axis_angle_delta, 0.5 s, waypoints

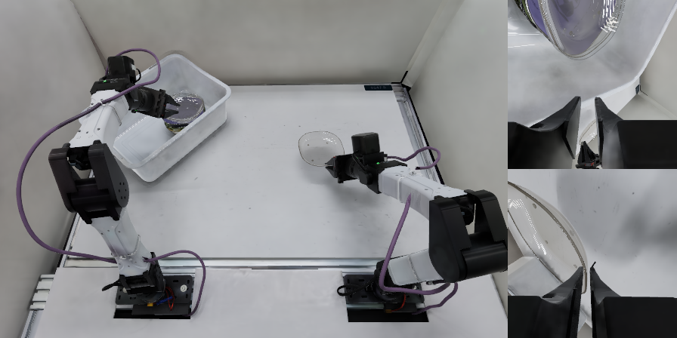R 351 -199 77, 61 11 -78, -78 -12 -62, 3. L 494 280 190, 59 -22 -78, 72 -29 63, 17. Camera -124 22 856, 51 2 -86, 0 -100 -2

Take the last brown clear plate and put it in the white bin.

right position: 1.5 7.9 4.6; rotation: -0.02 -0.05 1.00 11.1; gripper: 0.0
left position: -7.7 -7.5 2.9; rotation: -0.08 0.04 -1.00 17.3; gripper: 1.7
